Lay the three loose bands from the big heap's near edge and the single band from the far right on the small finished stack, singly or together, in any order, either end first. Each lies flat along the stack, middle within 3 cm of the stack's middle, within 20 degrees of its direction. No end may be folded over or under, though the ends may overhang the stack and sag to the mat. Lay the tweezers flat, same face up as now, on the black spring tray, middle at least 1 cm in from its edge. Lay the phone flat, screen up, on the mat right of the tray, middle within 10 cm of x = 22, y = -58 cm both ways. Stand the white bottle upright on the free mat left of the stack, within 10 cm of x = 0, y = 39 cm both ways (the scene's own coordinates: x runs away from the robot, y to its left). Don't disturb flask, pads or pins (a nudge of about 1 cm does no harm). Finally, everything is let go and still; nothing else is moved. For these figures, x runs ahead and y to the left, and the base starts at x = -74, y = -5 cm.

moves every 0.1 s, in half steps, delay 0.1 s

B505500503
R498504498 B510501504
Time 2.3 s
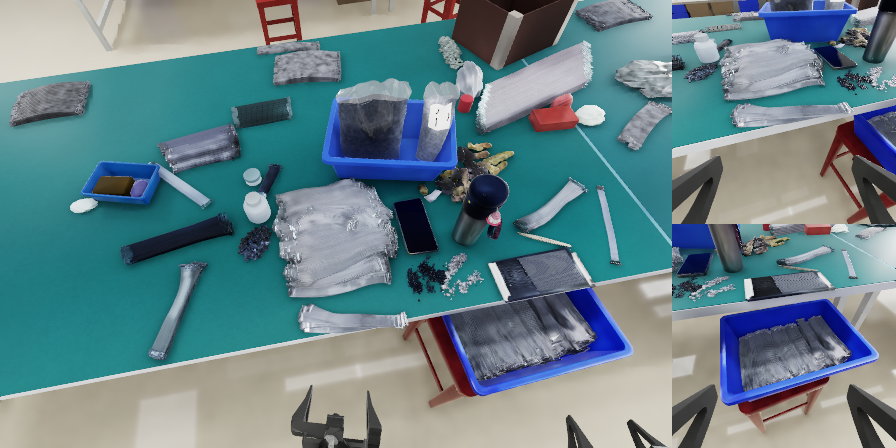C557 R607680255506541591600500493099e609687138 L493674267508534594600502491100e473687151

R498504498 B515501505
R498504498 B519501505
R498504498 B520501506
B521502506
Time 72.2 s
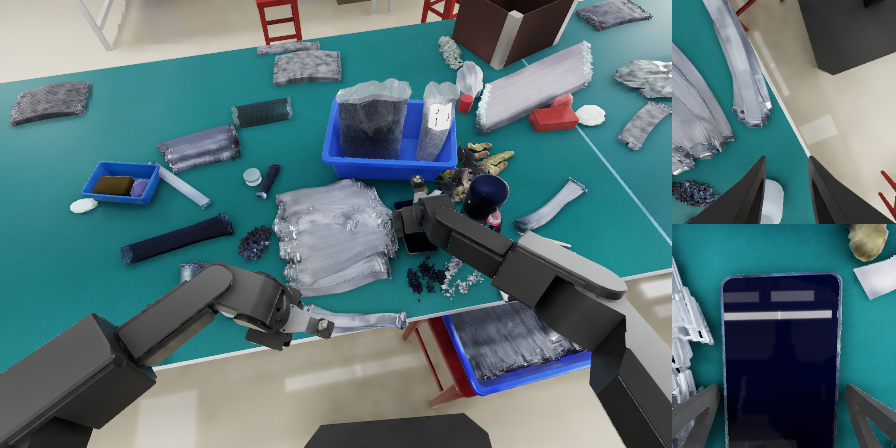C557 R544700369495594534599500515096e598637301 L470666292511599503471506404032e404603251

R500502498500500500472
R500500500500500500484
R500500500500500500488
R500500500500500500488
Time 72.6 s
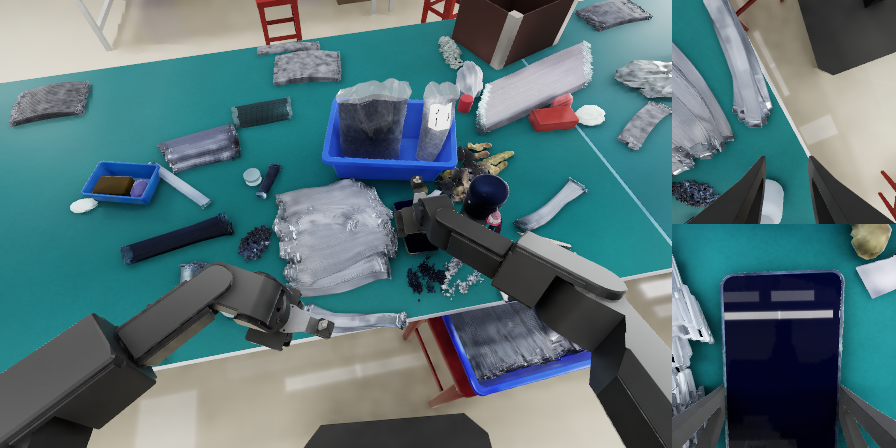C557 R543700369495594534599500516081e598637301 L470666292511599503471506404032e404603251

R500500500500500500488
R500490500
R500480500
R500454502
R498434504
R479422506508496501490
R477424506508498501490
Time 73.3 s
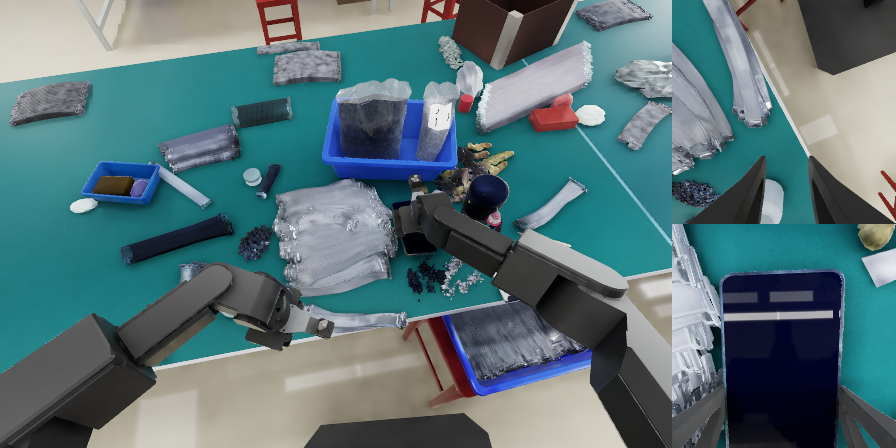C557 R541695367494595531599501515081e598635301 L470666292511599503471506404032e404603251

R466444497506496500490
R460458493506496498490
R464468495504496498490
R462468497506492500490
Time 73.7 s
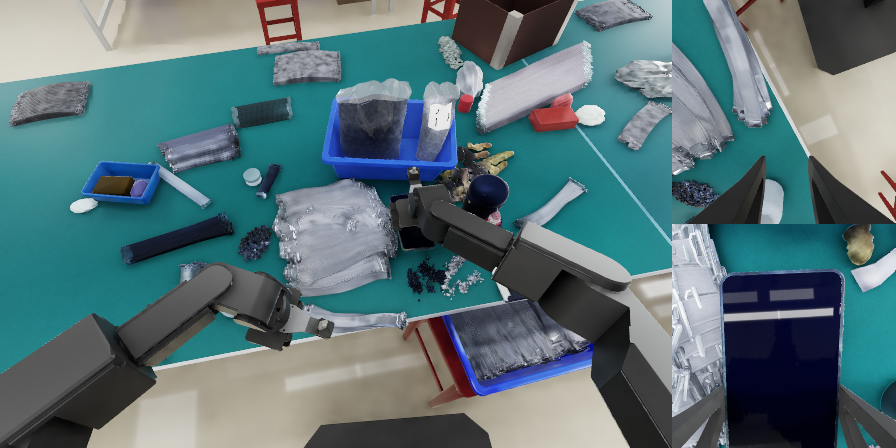C557 R538689365495595531599501513081e597632303 L470666292511599503471506404032e404603251

R478472504506496500490
R491476507506498500490
R493480508506498500490
R493480508506496498490
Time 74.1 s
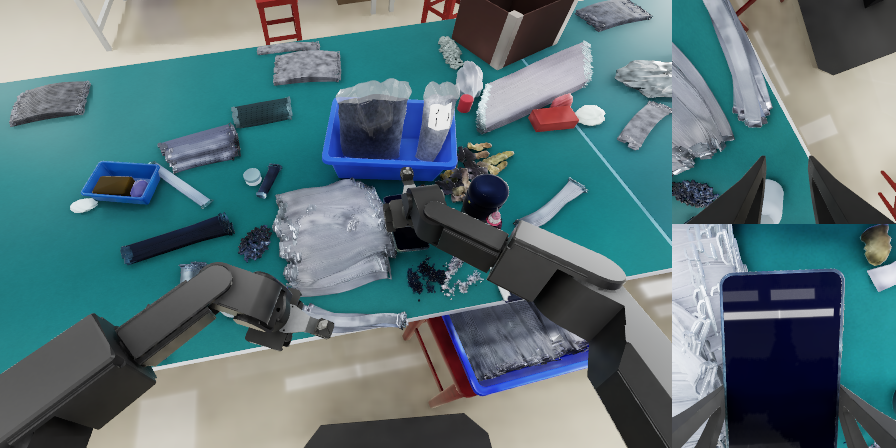C557 R535688365494595531599501514081e595631303 L470666292511599503471506404032e404603251

R494480506506496498490
R493480508506496500490
R494482506
R500492504
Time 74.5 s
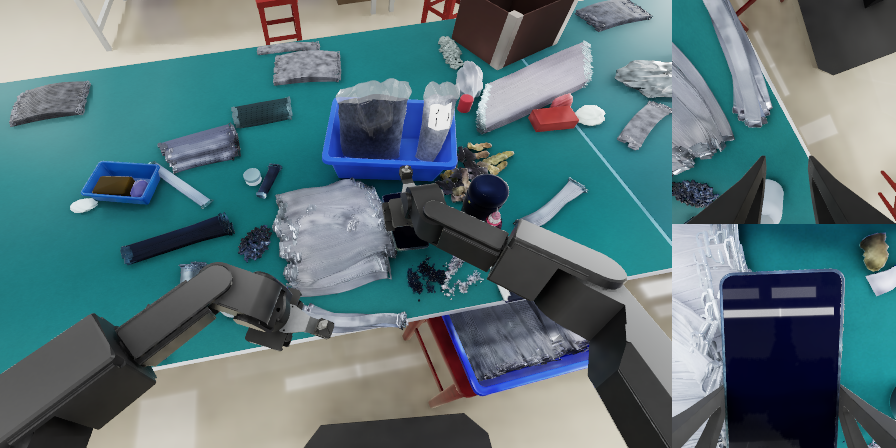C557 R534686365494594533599501515081e595631303 L470666292511599503471506404032e404603251

hold
hold
hold
R505500480500502500490
R507500458
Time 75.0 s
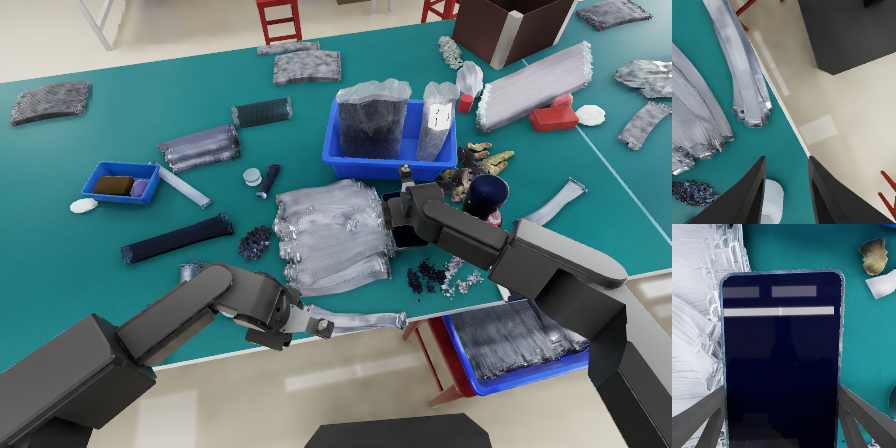C557 R534685365494594534599501515081e596631303 L470666292511599503471506404032e404603251

R506504418500500500490
R520514397498504498490
R519520375
R514514369498500500490
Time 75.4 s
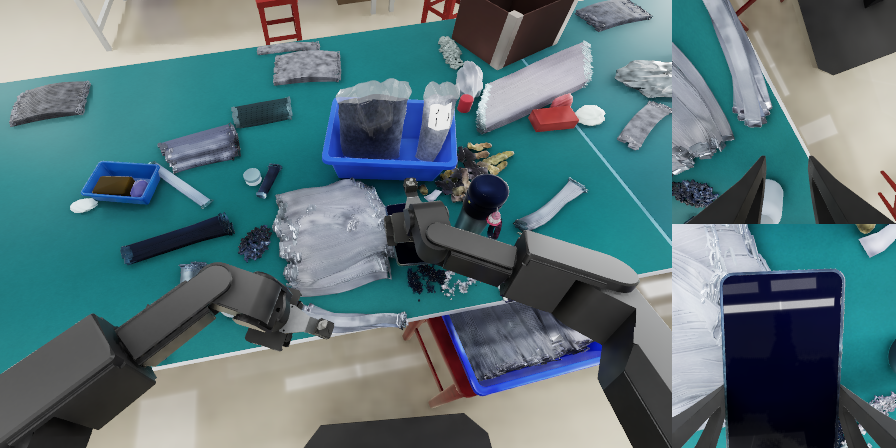C557 R535683350496594535599500510081e601632302 L470666292511599503471506404032e404603251

R520508369
R526508374498498502490
R550510391496502502490
R563512404496502500490
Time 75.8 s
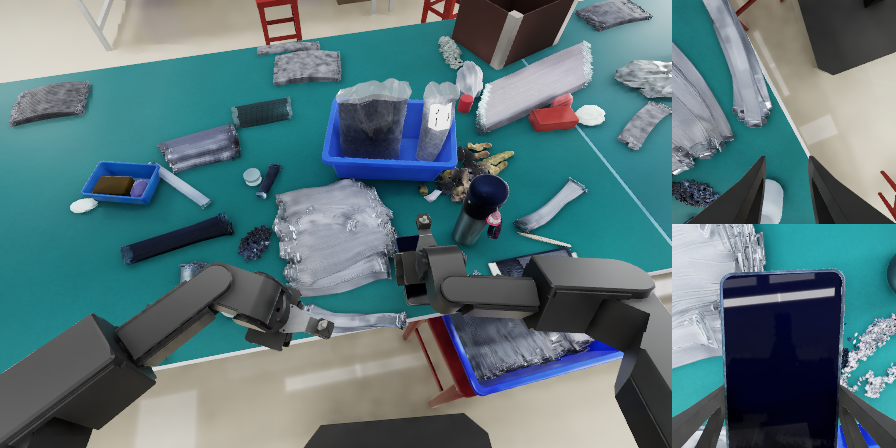C557 R539683327496593535600501508081e608635300 L470666292511599503471506404032e404603251

R588512426
R599522431492504499490
R622516453494506498490
R629512466494508500490
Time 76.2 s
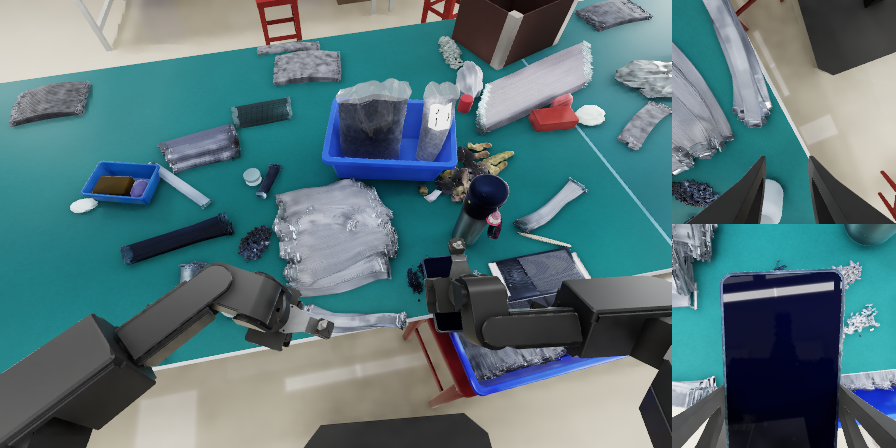C557 R555684314497593536600500507081e622638292 L470666292511599503471506404032e404603251

R636506480496510500490
R638506482496510502490e630490397
R639506492498510502490e621480391
R640500503500510498490
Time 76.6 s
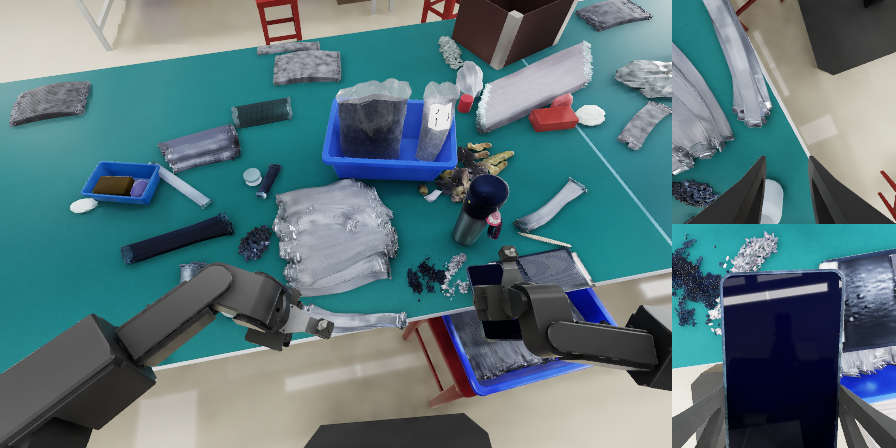C557 R580685311498594534600501504081e646638275 L470666292511599503471506404032e404603251

R637504518498512500490
R636510530498512498490
R644512553500516496490
R648514561498516496490
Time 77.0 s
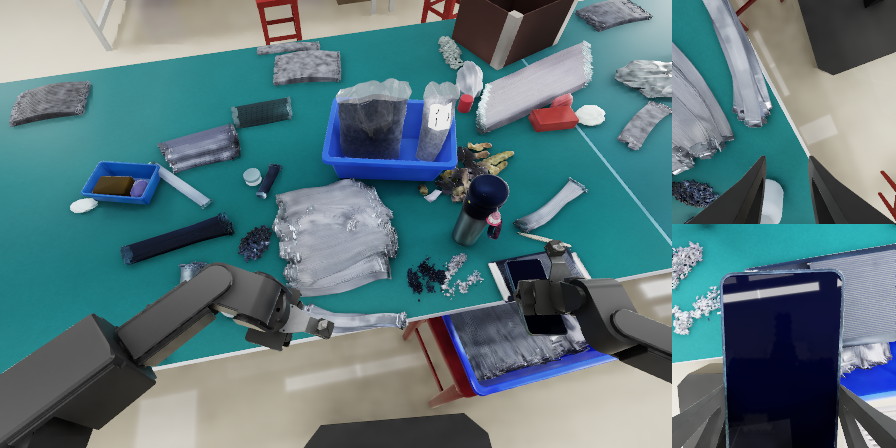C557 R601685315496594535600503504081e662632257 L470666292511599503471506404032e404603251

R651514571498516494490
R651516573496516494490
R649518573496518496490
R651510577498518496490e504496494
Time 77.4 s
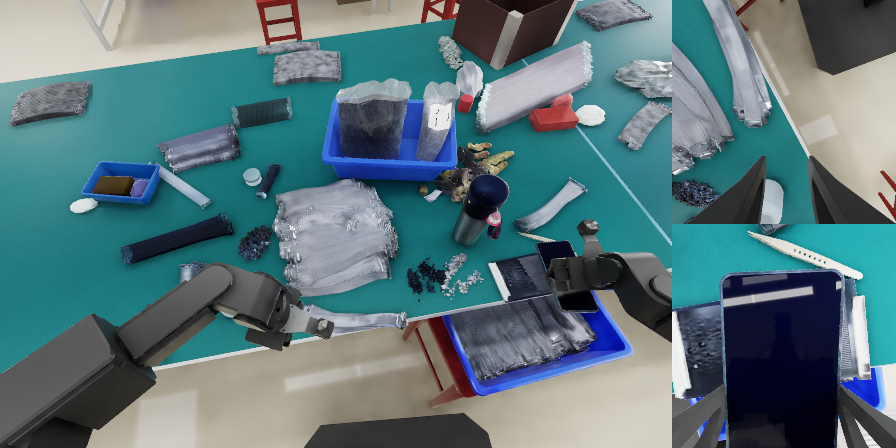C557 R620687326497594534600502503081e667626251 L470666292511599503471506404032e404603251

R649504575500518496490e498502502
R643510573500520498490
R623514565498516500490
R612514564500514500490
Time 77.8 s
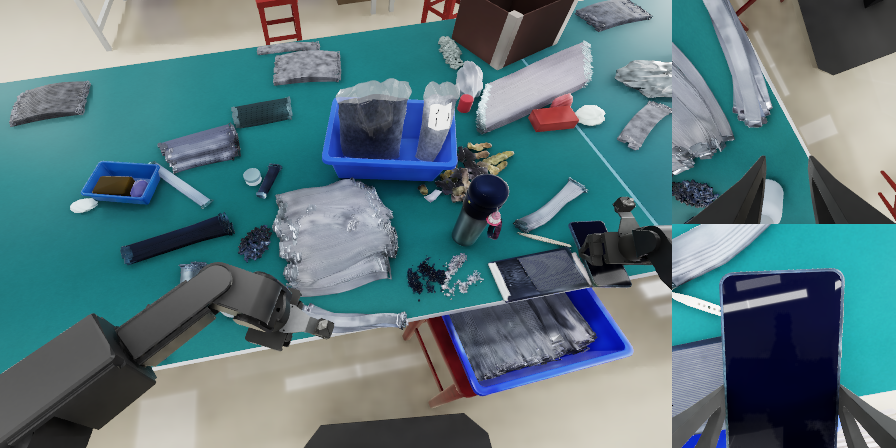C557 R647687341500594534600500499081e667625252 L470666292511599503471506404032e404603251

R604514556498512500490
R601516548496514500490
R589522539498514500490
R580528532498512502490
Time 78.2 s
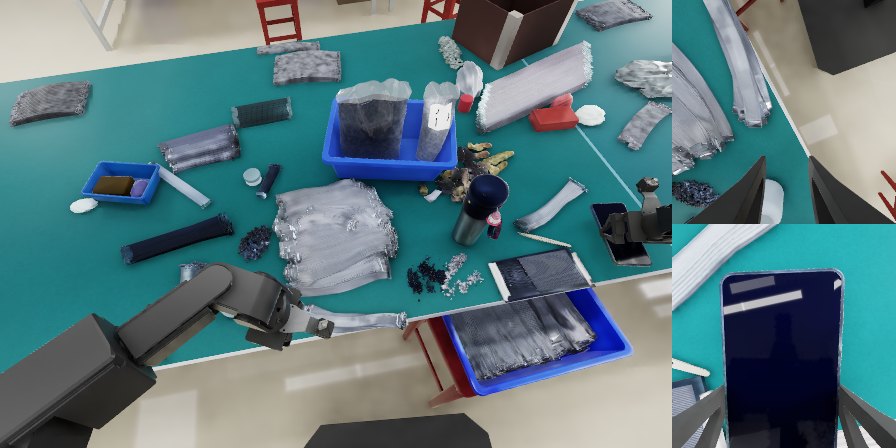C557 R663687354501593536600500497081e663625260 L470666292511599503471506404032e404603251

R570534525496510500490
R568532523496512500490
R545548509496510502490
R532564496496510502490
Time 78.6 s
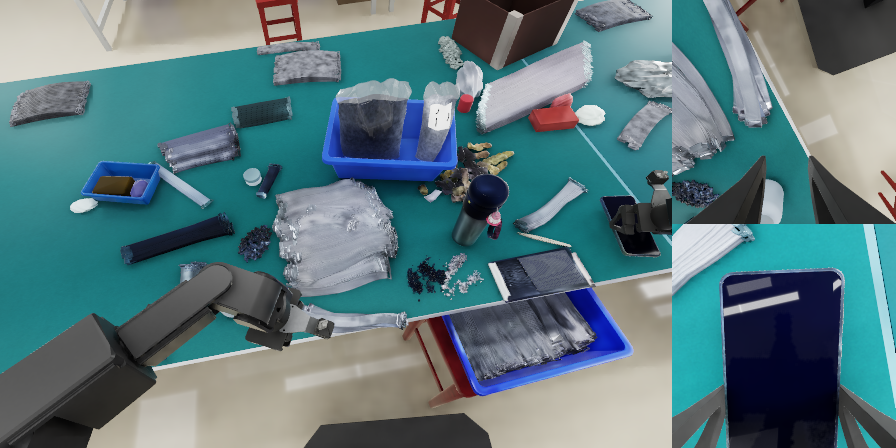C557 R673690361501593537600500495081e657625269 L470666292511599503471506404032e404603251

R517562485494508500490
R513544487494508500490
R511526489
R511522489
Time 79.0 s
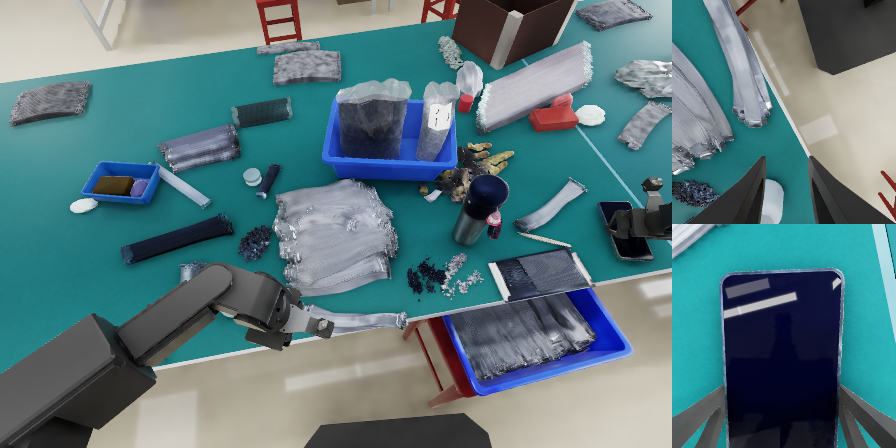C557 R675698361502593536600500493081e653626273 L470666292511599503471506404032e404603251

R509514493
R507512492
R502510494
R502510494
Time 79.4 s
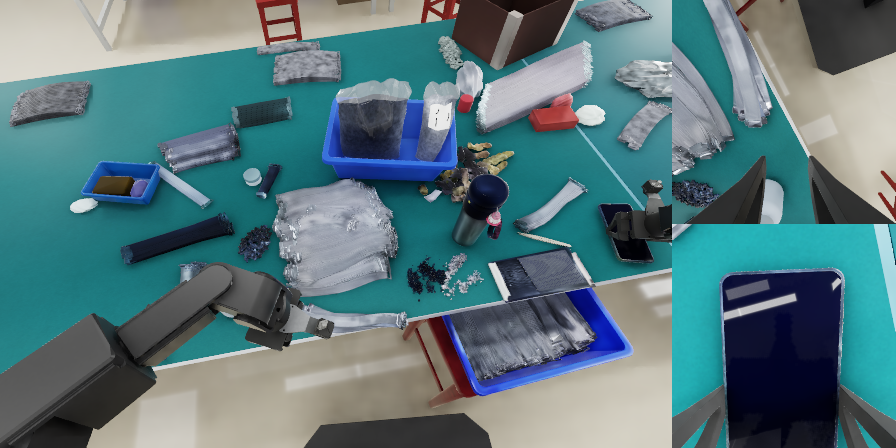C557 R676699360503594535600500492081e653627274 L470666292511599503471506404032e404603251

R502512494
R502510494
R502510496
R502508496
R502506496
hold
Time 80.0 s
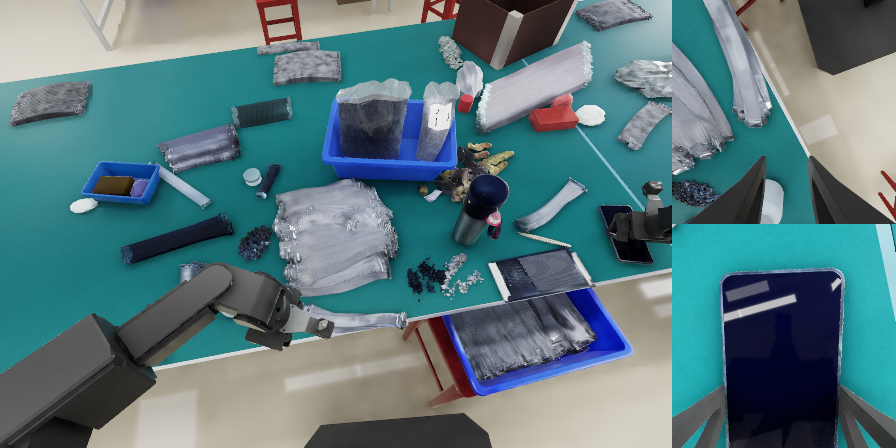C557 R676700360503594534600500491081e653627274 L470666292511599503471506404032e404603251

hold
R500500500500500500520
R500500500500500500520
R500500500500500500515
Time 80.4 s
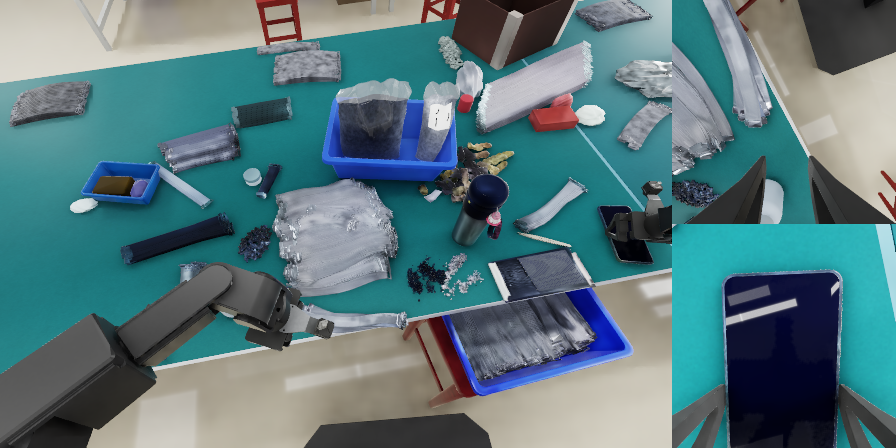C557 R676700360503594534600500491091e653627274 L470666292511599503471506404032e404603251

hold
hold
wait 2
R500488500
R500476500
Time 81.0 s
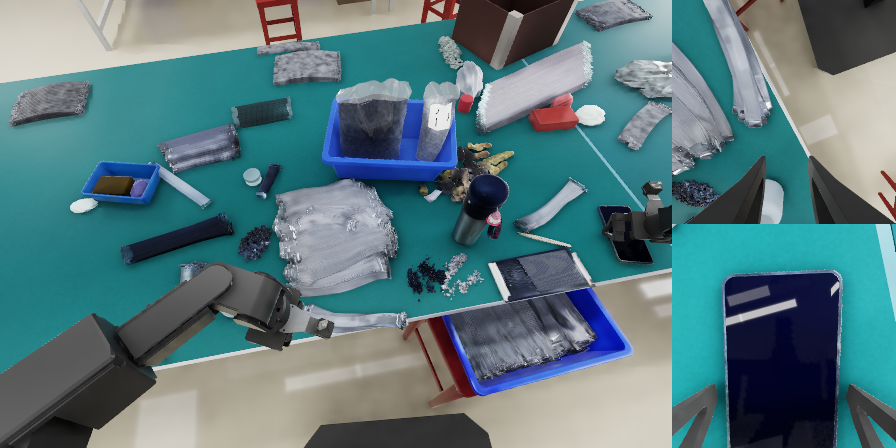C557 R676700360503594534600500491099e653627274 L470666292511599503471506404032e404603251

R494452502
R500432500
R488440497506478500500
R464462497508456505500
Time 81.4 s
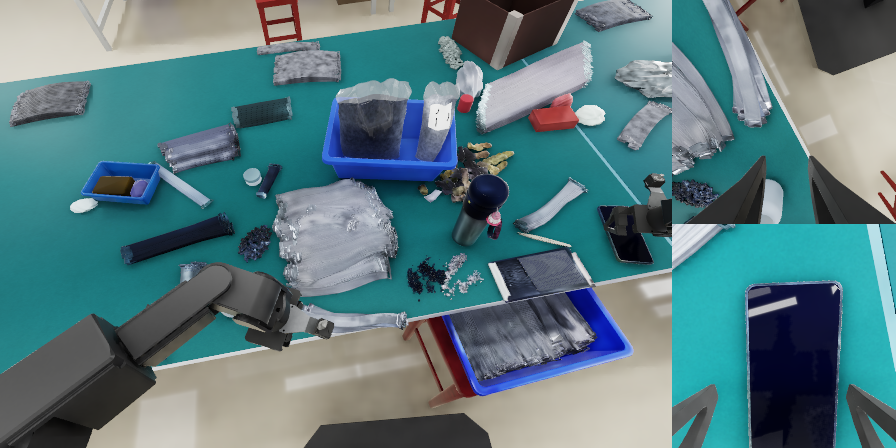C557 R673692360502594533600500495099e655625271 L470666292511599503471506404032e404603251

R446482496508450505460
R444490494508450503460
R451494490506448500460
R459496489504450500460
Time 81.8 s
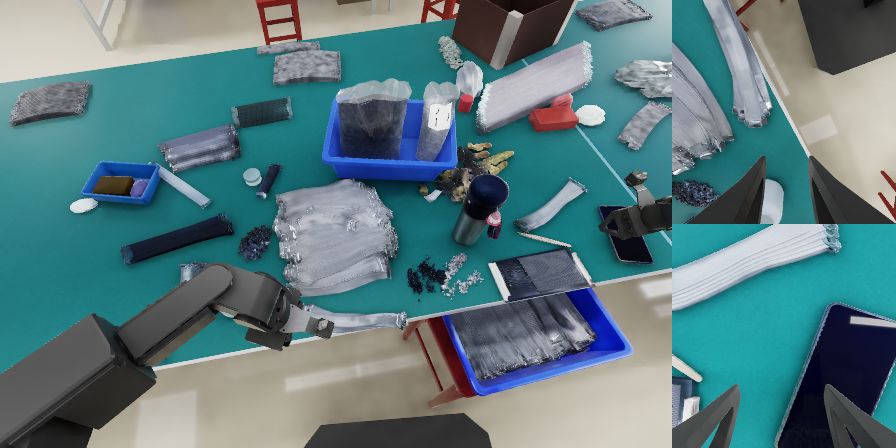C557 R660689359484592536594504533056e657623270 L470666292511599503471506404032e404603251

R460494493504454500476
R460496497506454500492
R442504498504450502500
R436504501502450504500
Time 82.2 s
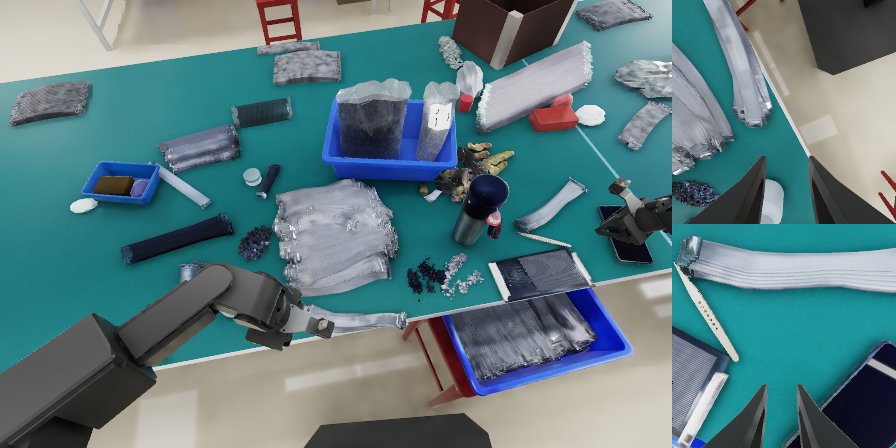C557 R651688356470590531575502566023e655621273 L470666292511599503471506404032e404603251

R442502502504452504500
R448500502504456502500e456476551
R454504499502458502500
R452506503504462502500
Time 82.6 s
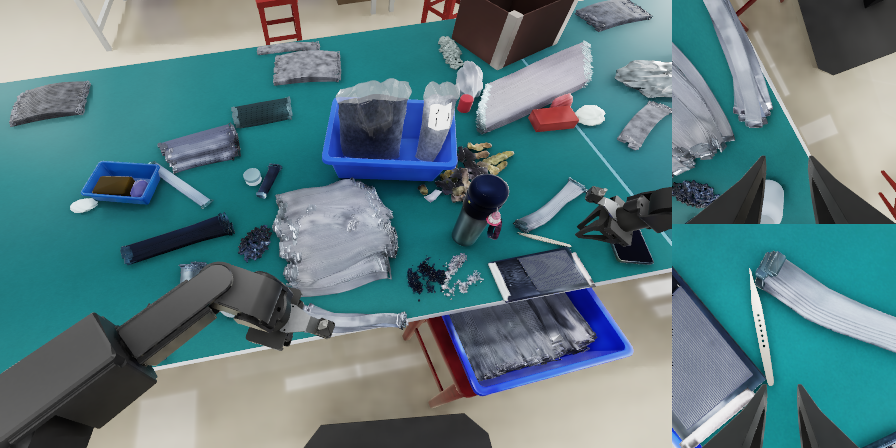C557 R639689355458588521546501589023e648617282 L470666292511599503471506404032e404603251

R451516507500480498500
R456528501498492496500
R460524501
R468522498
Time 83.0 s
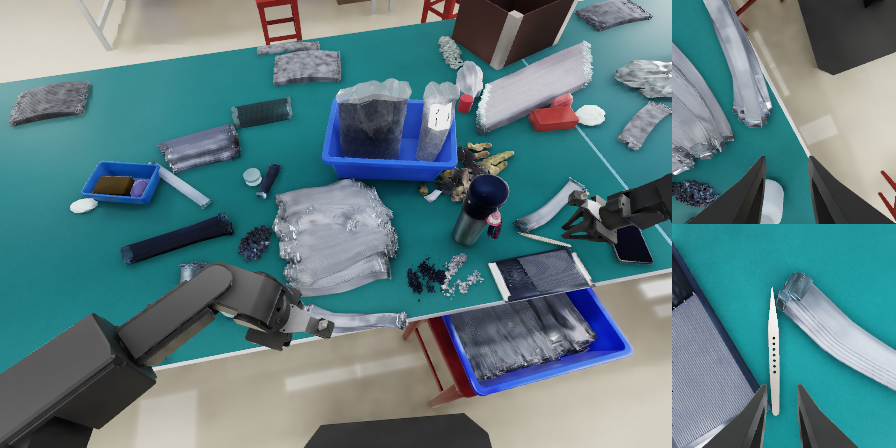C557 R632692356457589516535500594023e643616286 L470666292511599503471506404032e404603251

R480510503
R482502503
R486502501
R486502501
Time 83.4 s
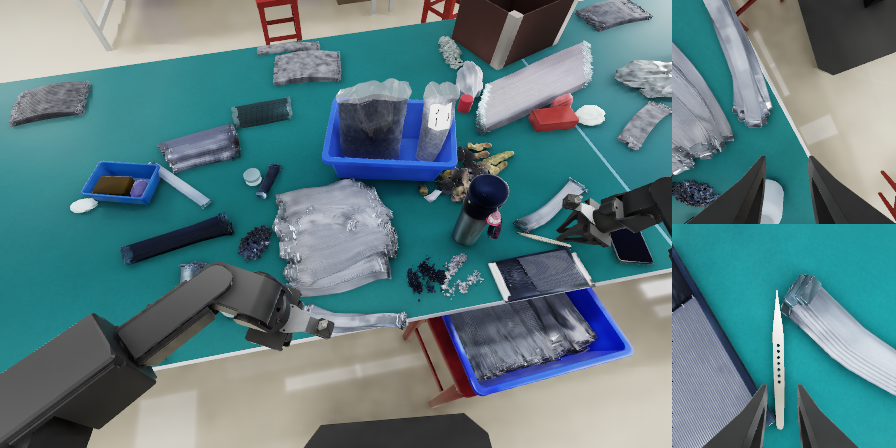C557 R630694356457589516535500594023e643617286 L470666292511599503471506404032e404603251

R486502501
R488504501
R488502501
R494502502
R496502500
hold
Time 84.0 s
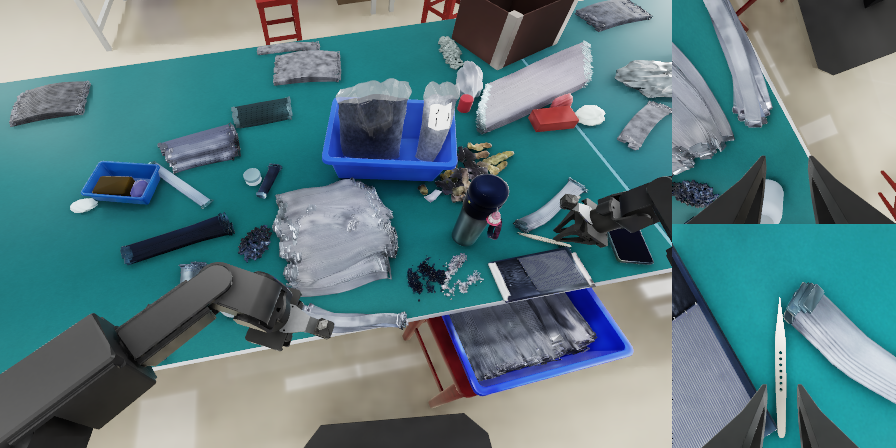C557 R629694356456588515534500594023e643618286 L470666292511599503471506404032e404603251

hold
hold
hold
R494508502
R486514503500498502500
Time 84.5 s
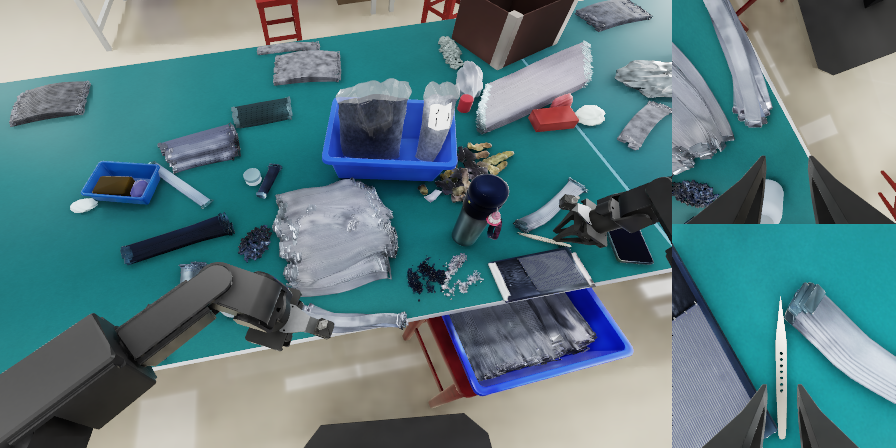C557 R628694356456588516534500594023e643618287 L470666292511599503471506404032e404603251

R484518501
R494522500
R510524497
R521524493496504494500
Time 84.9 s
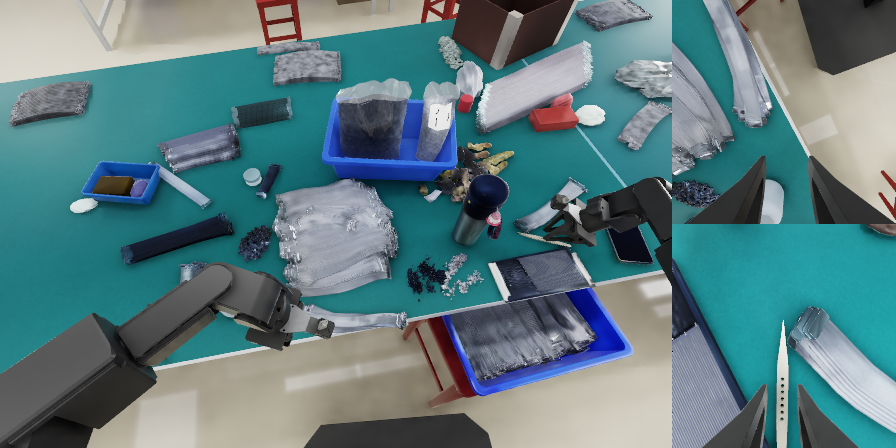C557 R623695357452587516531500595023e641619288 L470666292511599503471506404032e404603251

R519524491496502494500
R512524495
R512524495
R514518495
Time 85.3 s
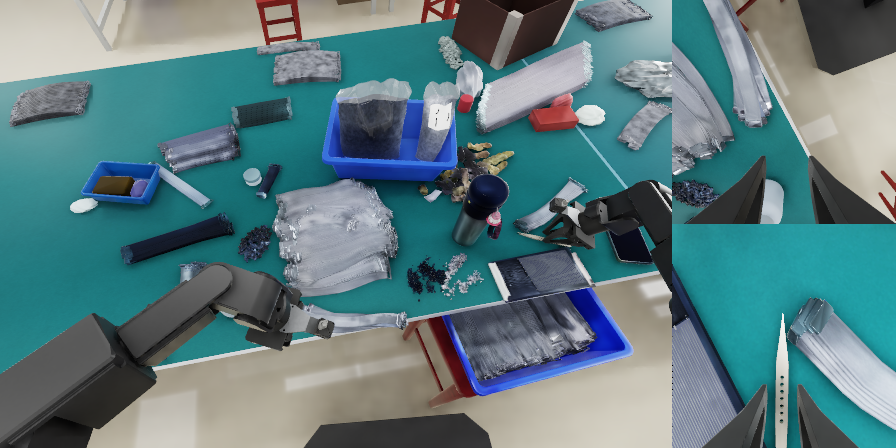C557 R624698357453587516531500595023e639619289 L470666292511599503471506404032e404603251

R517510493
R518508495498504496500
R516506495
R514504495
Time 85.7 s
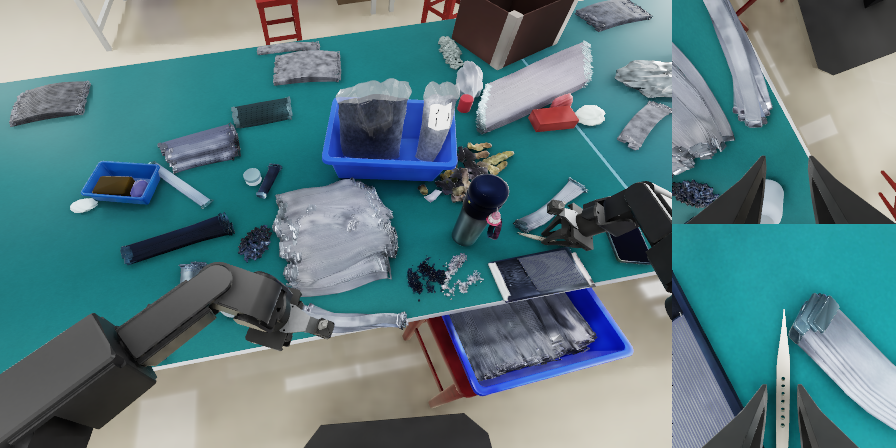C557 R624700357454588515531500595023e638620289 L470666292511599503471506404032e404603251

R514502497
R508502499
R510502499
R508502499
R508502499
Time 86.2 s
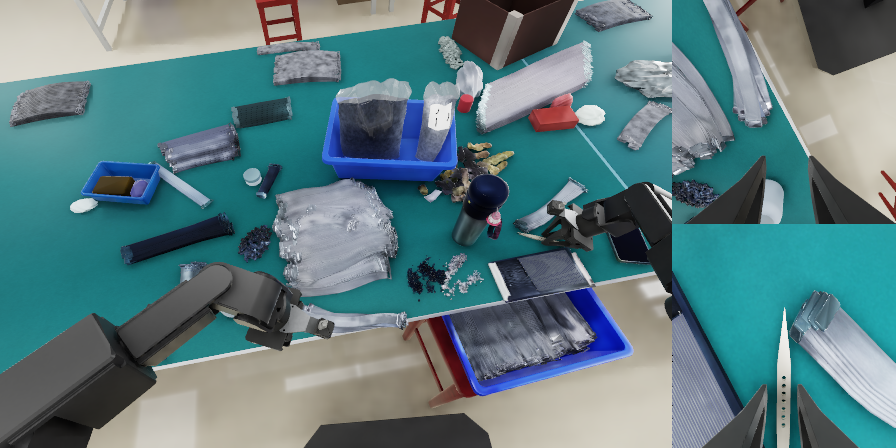C557 R624700357455588515531500595023e638620289 L470666292511599503471506404032e404603251

R506502498
R506502498
R506502498
R504502498
hold
hold
R504502498
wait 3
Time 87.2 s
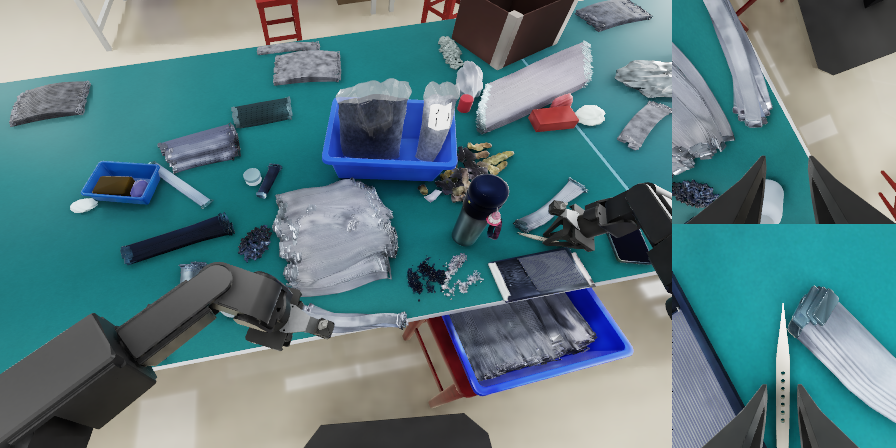C557 R625700357455588515532500595023e639620289 L470666292511599503471506404032e404603251

R498500500500500500477
R498500500500500500477
R500500500 B500500500
R500500500500500500504
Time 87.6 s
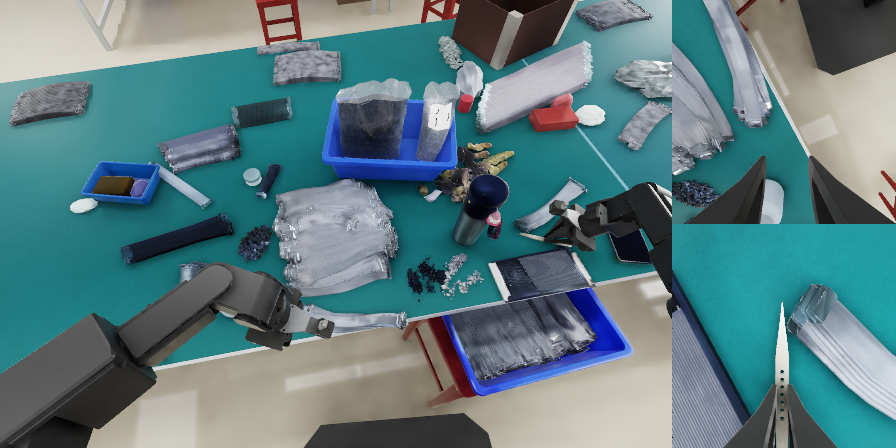C557 R626700357455588515532500595008e639620289 L470666292511599503471506404032e404603251

hold
hold
hold
R498498502500500500490
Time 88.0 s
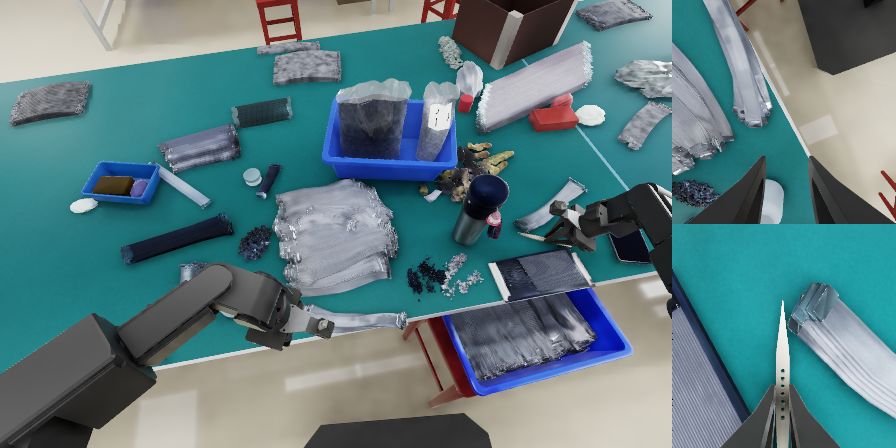C557 R626700356455588515533500595010e639620289 L470666292511599503471506404032e404603251

R498498502500500500490
R498498502500500500493
R498498502502500500493
R498498502502500502493
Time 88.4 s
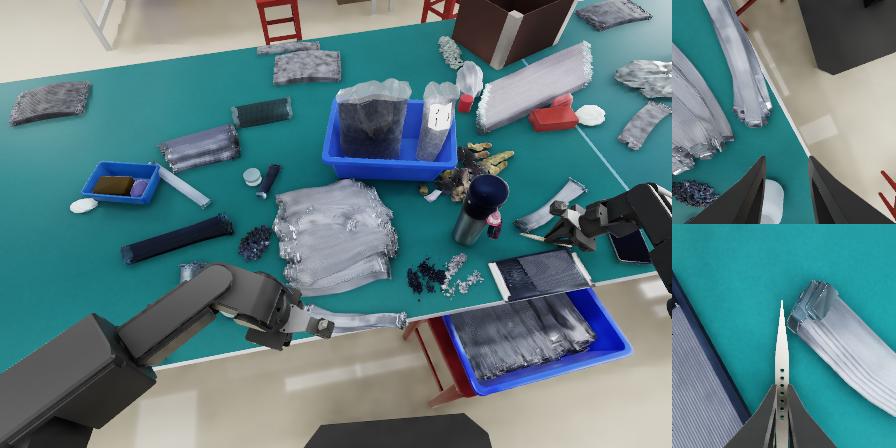C557 R626700356456588515533500594008e639620289 L470666292511599503471506404032e404603251

R496488500
R494480500
R485460489
R484454477502496502493
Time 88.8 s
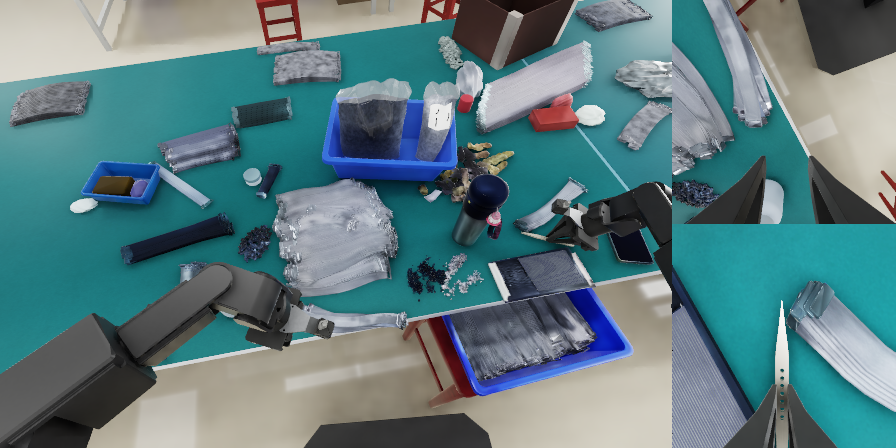C557 R626697356456589515534501594008e642620286 L470666292511599503471506404032e404603251

R480470450504490502493
R473488436504490502493
R466500417502486500493
R462498415502486500493
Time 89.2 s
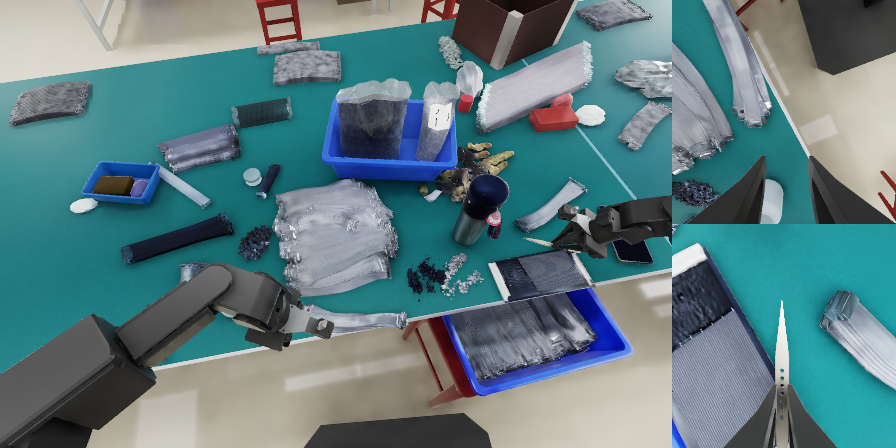C557 R624693346456588515533500594008e654622274 L470666292511599503471506404032e404603251

R466502441502488502493
R474510468502490502493
R482516493
R488518497
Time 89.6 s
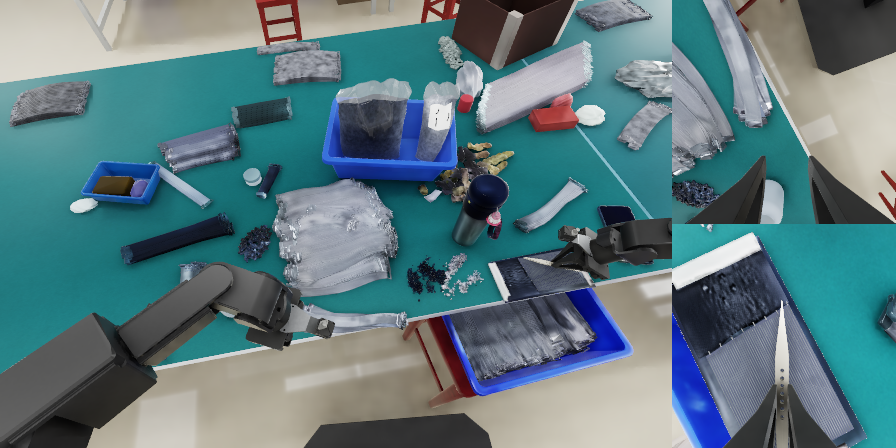C557 R621695336455588513529500596008e660623266 L470666292511599503471506404032e404603251

R488514499
R488512501
R490508503
R490504503
